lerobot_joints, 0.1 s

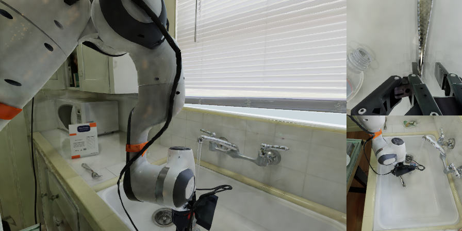R joints 3 38 -7 -138 -32 177 -91, 441 -6 36, 1 -9 -100, -86 -50 4, 26. Camera 130 -351 567, 59 79 -18, 80 -60 1
{"j1.pos": 3.3, "j2.pos": 38.0, "j3.pos": -6.8, "j4.pos": -138.1, "j5.pos": -32.2, "j6.pos": 176.7, "j7.pos": -90.7, "grip.pos": 31}

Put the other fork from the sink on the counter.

{"j1.pos": 5.7, "j2.pos": 41.2, "j3.pos": -8.9, "j4.pos": -136.2, "j5.pos": -32.3, "j6.pos": 178.2, "j7.pos": -89.2, "grip.pos": 31}
